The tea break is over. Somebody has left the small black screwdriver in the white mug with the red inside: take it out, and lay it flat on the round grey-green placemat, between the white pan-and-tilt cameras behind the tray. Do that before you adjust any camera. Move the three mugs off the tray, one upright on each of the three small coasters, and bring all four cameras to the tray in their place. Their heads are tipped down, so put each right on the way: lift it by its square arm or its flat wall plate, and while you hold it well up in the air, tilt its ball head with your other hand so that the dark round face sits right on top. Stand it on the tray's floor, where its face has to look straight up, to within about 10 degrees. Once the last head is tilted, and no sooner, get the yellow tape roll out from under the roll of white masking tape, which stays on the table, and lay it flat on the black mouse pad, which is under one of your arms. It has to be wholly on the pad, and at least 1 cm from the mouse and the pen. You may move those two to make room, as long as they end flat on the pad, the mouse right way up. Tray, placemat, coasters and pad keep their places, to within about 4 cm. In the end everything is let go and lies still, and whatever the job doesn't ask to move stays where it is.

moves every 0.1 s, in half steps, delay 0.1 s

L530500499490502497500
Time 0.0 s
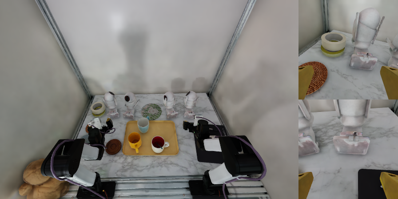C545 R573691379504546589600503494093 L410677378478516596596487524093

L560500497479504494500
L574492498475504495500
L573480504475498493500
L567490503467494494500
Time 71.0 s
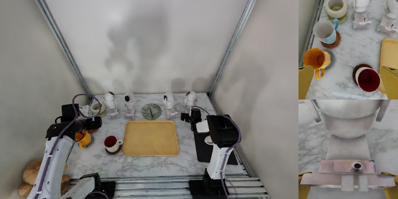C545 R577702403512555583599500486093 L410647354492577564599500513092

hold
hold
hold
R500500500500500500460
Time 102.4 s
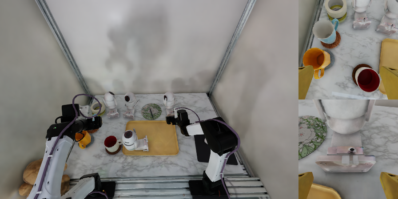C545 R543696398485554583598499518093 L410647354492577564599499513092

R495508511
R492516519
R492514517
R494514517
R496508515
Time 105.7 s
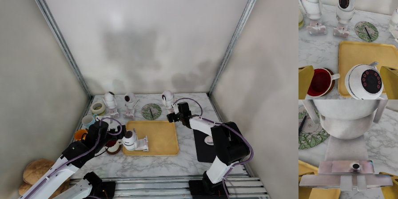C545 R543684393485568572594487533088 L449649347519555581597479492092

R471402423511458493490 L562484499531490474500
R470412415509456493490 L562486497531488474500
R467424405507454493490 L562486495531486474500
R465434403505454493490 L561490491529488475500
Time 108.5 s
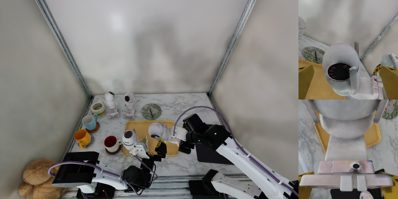C545 R538661332474588540532469589088 L499644326525490596580447474092

R485456490510494517490 L505504489
R485460490510494517490 L507506489503504506500
R485464490510494517490 L505506491
R485474492506494513490 L504506496
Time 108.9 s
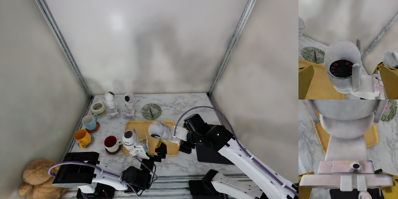C545 R538658332472586543532466589088 L499644326525490596580447473092

R487488495501496510490 L502504498
R488498499499496506490
R492502501
R494502503
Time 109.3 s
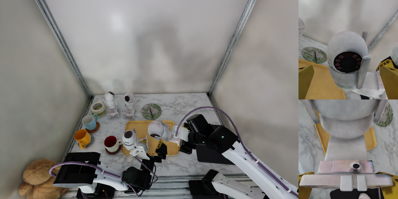C545 R537656331467584544532467589088 L500644325525489596581448473092

R496502504
R498502504
R498502504
R499502506
R498502504
R498502504
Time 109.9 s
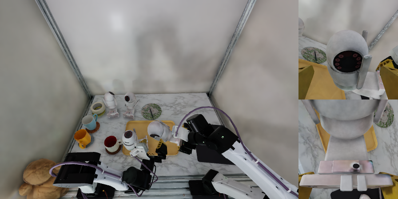C545 R536656331466584543532467589088 L500644325525489596581448473092

R500504504
R500504502
R500506502
R502506500
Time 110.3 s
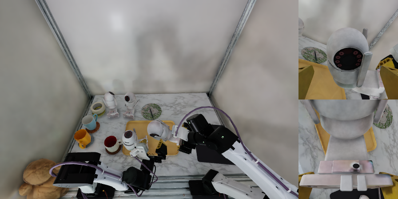C545 R536655331465583544532466589088 L500644325526489596581448472092

R502506500
R502506500 L502498518496498500500
R502506498 L506496532494498501500
R502506498 L508492539492498501500
R502504498 L502482534494498497500
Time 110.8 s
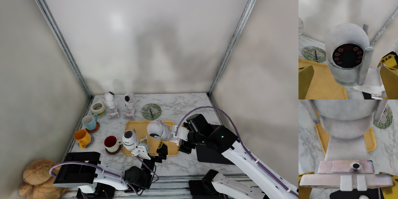C545 R536655331466583544532466589088 L501646326527491596582450472092

R502504500 L505474528495498492500
L505472526497498490500
L505470530497498490500
L501468530497498488500
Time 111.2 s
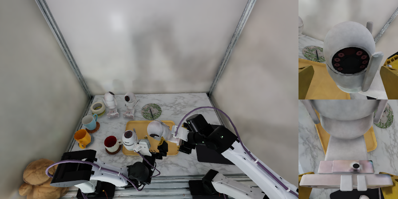C545 R536656331466583543531467589088 L502648330527494596584453473092

L501468528499498488500
L499464526498498486500
L499462524498496486500
L498460518498496486500
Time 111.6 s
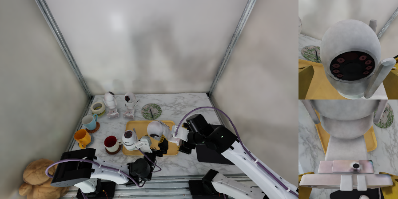C545 R536656331466583543531467589088 L503648333528495596584453473092

L496460515500496486500
L493462513500496486500
L491462511500494486500
L491462511500494486500
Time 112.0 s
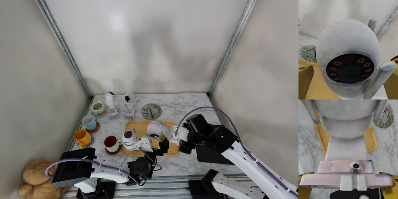C545 R536656331466583543531467589088 L504648334529495596584453472092

L489462511500494486500
L489466511498494486500
L491476507499496490500
L494488503499496494500
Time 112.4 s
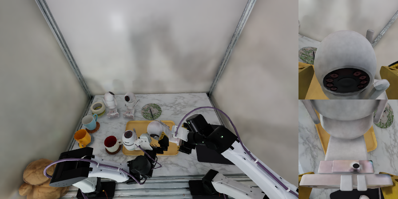C545 R536656331466583543531467589088 L503644335527493596582449473092

hold
L498506500
L498506500
L500506500
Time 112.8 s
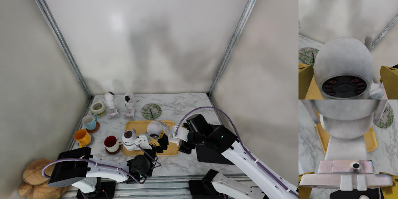C545 R536656331466583543531467589088 L503643336526493596581447474092

L500506500
L502504500
L502504500
L502504500
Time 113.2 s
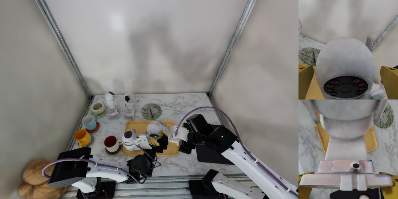C545 R536656331466583543531467589088 L502643336525493597581447475092

L502504500
L502504500
L502504500500502502460
L502502500500502502460
L506500497500504502460
L506500497500504502460
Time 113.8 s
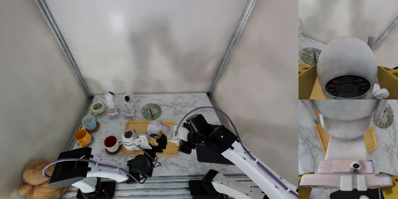C545 R536656331466583543531467589088 L502643336524493597582447476081

L506500497500504502460
L504500498494508503490
L504500498489512505490
L504498498483516506490
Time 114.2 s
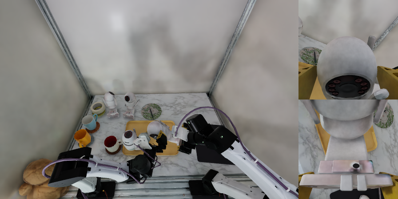C545 R536656331466583543531467589088 L502644336524494597581447476081

L504496498479518508490
L504496500475520509490
L504498500473522509490
L504498498467526510490
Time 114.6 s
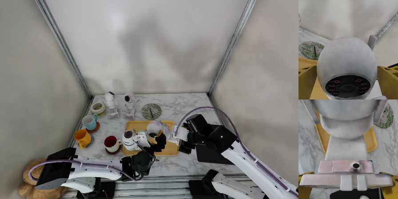C545 R536656331466583543532467589088 L502643336531504595581447476081

L504500496463530510490
L503500494459534513490
L501500492455536513490
R502500496 L501500490453536513490
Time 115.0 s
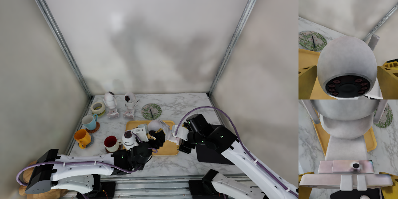C545 R536656332466583544533467588088 L502642337540519590581446476081

R502500496 L499502488451536513490
R499500494 L498502486453538513490
R499500494 L498502486453538515490
R499500492 L498502484455540515490
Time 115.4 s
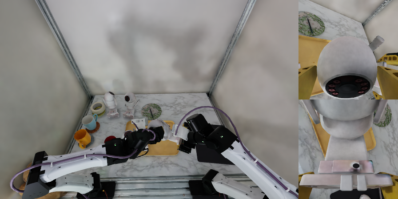C545 R537656332467583545534467588088 L502642338552544573580444477081

R497500492 L498502484455538515490
R499500494 L501502488457538515490
R499500494 L503502490457538515490
R502500496 L503502490459538515490
